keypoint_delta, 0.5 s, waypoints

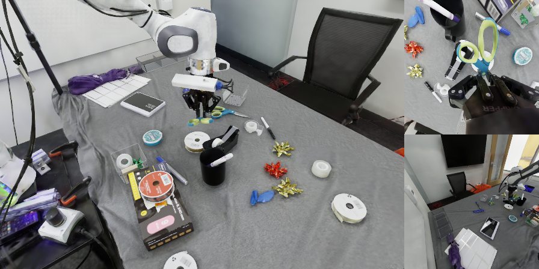R -33 507 671, -7 99 -14, -94 -2 35, 21. Camera 628, -4 66 75, 100 6 0

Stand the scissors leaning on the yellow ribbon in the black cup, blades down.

R520420451483439384520439357
